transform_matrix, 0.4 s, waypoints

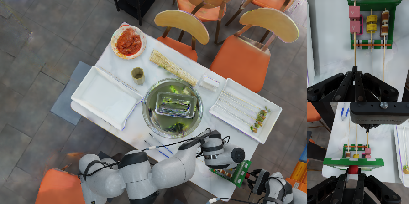R 419 -422 187, -3 43 -90, 100 9 1, 27. L 462 -216 113, 0 2 -100, -100 -5 0, 2. Camera 352 144 1475, 12 8 -99, 52 -85 0
right matrix: -0.082 0.996 -0.029 0.419 0.900 0.086 0.427 -0.422 0.428 0.009 -0.904 0.187; gripper: 0.027
left matrix: 0.052 -0.999 0.002 0.462 -0.999 -0.052 0.018 -0.216 -0.017 -0.003 -1.000 0.113; gripper: 0.002

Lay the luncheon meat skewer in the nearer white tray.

right matrix: -0.071 0.997 -0.030 0.421 0.902 0.077 0.426 -0.419 0.427 0.003 -0.904 0.184; gripper: 0.026
left matrix: 0.059 -0.998 -0.008 0.450 -0.998 -0.058 -0.037 -0.204 0.036 0.010 -0.999 0.123; gripper: 0.000
